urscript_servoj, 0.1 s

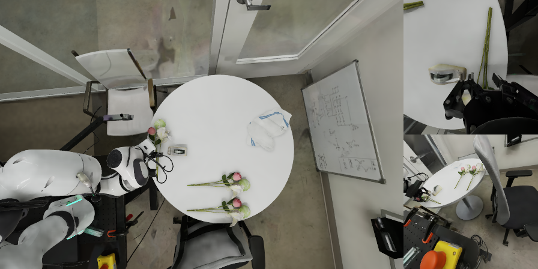R joints 61 47 -30 -135 -67 195 24, 355 264 35, 18 -1 -98, -98 10 -18, 59. Camera 622 292 961, 0 7 -100, 100 -8 0
servoj([1.0728, 0.8202, -0.5251, -2.3538, -1.1669, 3.3971, 0.4201])
rq_move(83)

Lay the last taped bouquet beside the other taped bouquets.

servoj([0.7021, 0.6625, -0.1873, -2.3837, -1.1631, 3.1631, 0.2507])
rq_move(84)
